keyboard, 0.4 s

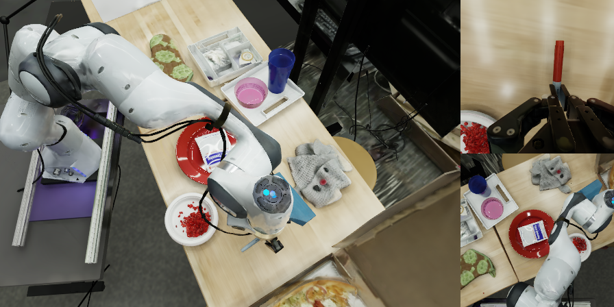R 82 859 183, 3 100 1, 57 -1 -82, 11. Camera 915, -1 89 45, 100 1 0

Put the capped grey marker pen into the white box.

> f1 x11
